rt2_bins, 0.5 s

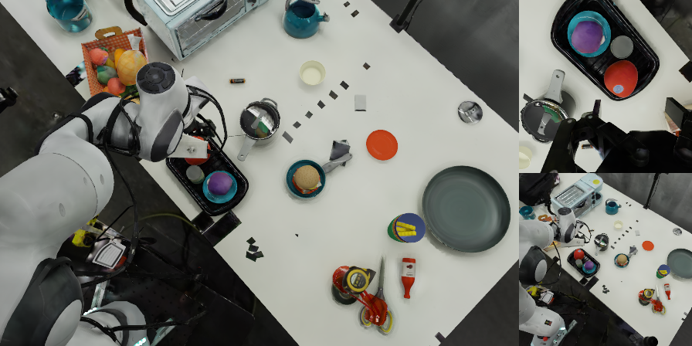R 507 83 166, 0 0 -100, -46 89 0, 87. Camera 306 -243 1179, 20 11 -97, 49 -87 0

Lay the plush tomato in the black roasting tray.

1 128 128 128 128 128 128 0
